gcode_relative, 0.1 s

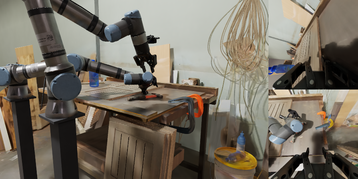R 404 -537 222, 45 0 -89, 0 -100 0, 55. L 733 -223 33, 61 67 -43, 4 -57 -82, 44. Camera -423 -1141 301, 75 64 -18, 65 -76 0

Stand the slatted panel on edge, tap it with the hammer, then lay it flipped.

T1 G91 G1 X0.0 Y0.0 Z0.0 A0.0 B0.0 C0.0 S55.4
T2 G91 G1 X0.3 Y-2.1 Z4.6 A0.0 B0.0 C0.0 S44.2
